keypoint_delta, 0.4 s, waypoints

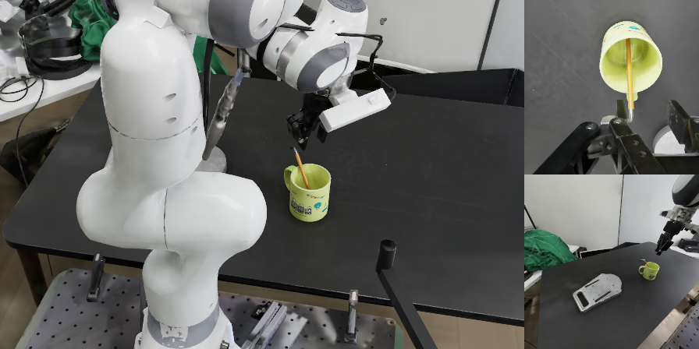R 100 845 1025, -10 98 16, -85 0 -53, 41. Camera 1045, 0 68 74, 100 0 0

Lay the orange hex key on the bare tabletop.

R486568530495496516487496511
